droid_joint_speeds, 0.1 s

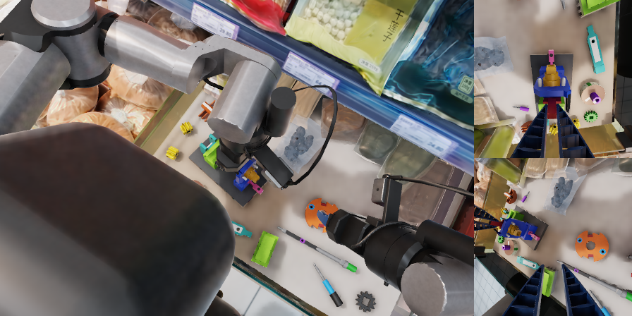R joints -9 -80 17 -122 -94 50 -79, 315 -191 166, 21 58 -79, 35 -80 -49, 24. L joints -82 33 -70 -98 79 87 109, 332 20 148, 0 -1 -100, -99 17 0, 12. Camera 112 -112 886, 28 18 -94, 54 -84 0

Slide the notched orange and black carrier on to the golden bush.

[0.00, 0.00, 0.00, 0.00, 0.00, 0.00, 0.00, 0.78, 0.02, -0.01, -0.02, 0.01, -0.03, -0.02, 0.00, 1.00]
